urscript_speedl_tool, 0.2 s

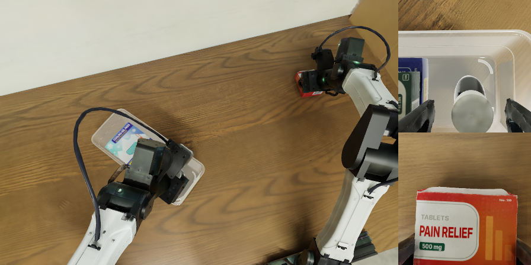R 382 746 484, -8 88 48, 99 0 15, 67. L -64 664 147, 30 87 39, 80 0 -60, 54. Camera 776, 0 93 37, 100 0 0

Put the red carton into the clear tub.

speedl(in_tool([0.035, -0.014, -0.066, -0.01, 0.05, -0.04]), a=5) # right
rq_move(184) # right
speedl(in_tool([0.016, -0.009, -0.044, 0.05, 0.05, -0.01]), a=5) # left
rq_move(107) # left
